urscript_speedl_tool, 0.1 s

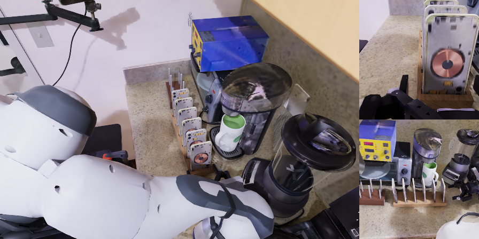R 71 665 367, -27 27 92, 96 1 28, 84. Camera 749, 0 75 66, 100 0 0

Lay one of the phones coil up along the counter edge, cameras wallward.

speedl(in_tool([-0.001, 0.004, -0.001, 0.00, 0.00, 0.00]), a=5)
rq_move(0)
